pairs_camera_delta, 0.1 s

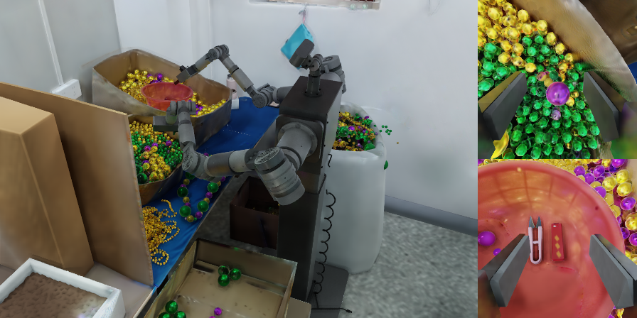R -317 -415 2353, -65 32 69, 51 -48 71, 44. L -332 -125 2091, -21 29 94, 97 -2 22, 42. Camera 1258, 0 -83 -56

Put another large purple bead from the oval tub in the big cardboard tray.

R: position x=+0 y=+0 z=+0 grip=-1 | L: position x=-1 y=+21 z=+15 rotation rx=-0.2 ry=+0.1 rz=+0.1 grip=-1
